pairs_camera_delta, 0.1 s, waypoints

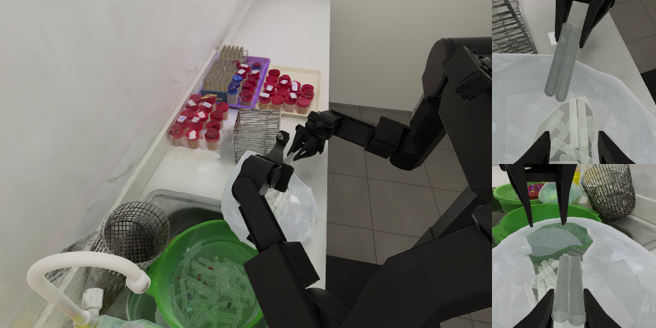R 141 -26 870, -68 62 -39, -73 -51 46, 21. L 89 27 790, 35 6 93, 87 34 -35, 34. Camera 749, 0 -69 -73

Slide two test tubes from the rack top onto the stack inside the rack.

R: position x=+30 y=-15 z=+28 rotation rx=-2.3 ry=+10.2 rz=+15.4 grip=-7 | L: position x=+10 y=+14 z=+15 rotation rx=-5.0 ry=-4.2 rz=+0.8 grip=+1
